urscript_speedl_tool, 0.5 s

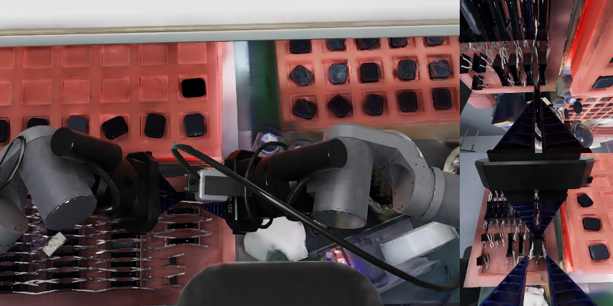R -39 943 120, -70 72 -2, -2 0 100, 29. L -94 966 121, 40 91 1, -2 0 100, 9. Camera 1062, 0 98 20, 100 0 0

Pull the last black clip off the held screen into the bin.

speedl(in_tool([0.000, 0.000, 0.022, 0.00, 0.00, 0.00]), a=5) # right
rq_move(185) # right
speedl(in_tool([0.000, 0.000, 0.000, 0.00, 0.00, 0.00]), a=5) # left
rq_move(255) # left
